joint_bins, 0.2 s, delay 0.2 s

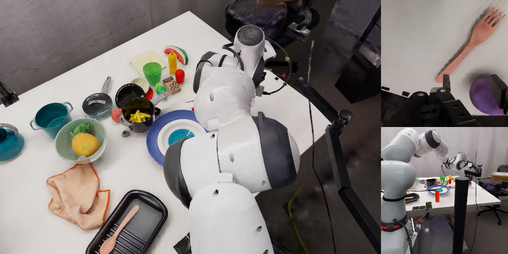R joints -24 55 -29 -76 27 150 3, 580 -603 81, 20 -35 -91, 87 50 0, 49. Camera 142 11 857, 43 -34 -83, -63 -78 -1

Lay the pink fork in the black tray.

123 139 131 139 128 130 129 144
